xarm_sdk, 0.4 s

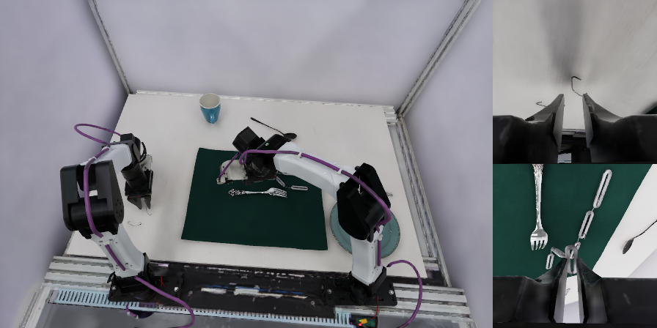R 340 -39 108, 33 8 -94, 92 19 34, 12. L 261 359 29, -2 0 -100, 12 -99 0, 24. Camera -162 28 930, 55 0 -84, 1 -100 1
right.set_servo_cartesian([339.7, -39.1, 107.6, 160.2, -0.8, 102.1])
right.set_gripper_position(121)
left.set_servo_cartesian([260.6, 358.7, 28.9, -179.9, 1.0, 6.9])
left.set_gripper_position(235)

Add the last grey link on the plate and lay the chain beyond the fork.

right.set_servo_cartesian([357.2, -0.2, 67.3, 158.0, -2.0, 88.4])
right.set_gripper_position(51)
left.set_servo_cartesian([260.7, 358.6, 28.9, -179.9, 1.0, 6.9])
left.set_gripper_position(239)
